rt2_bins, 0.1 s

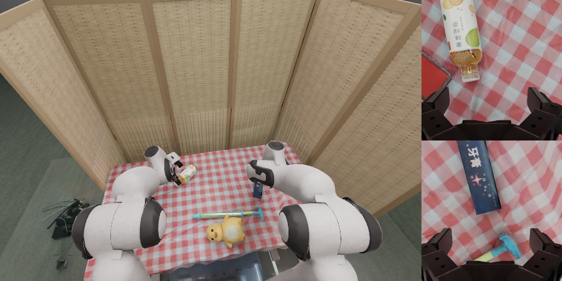R 506 -292 171, 0 -1 -100, -53 -85 0, 85. L 578 214 164, 17 -17 -97, -81 -59 -3, 85. Camera -47 25 1131, 69 -3 -72, -5 -100 -1

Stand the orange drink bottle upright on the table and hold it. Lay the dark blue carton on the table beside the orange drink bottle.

0 131 127 126 128 128 131 0 132 127 125 127 128 131 0
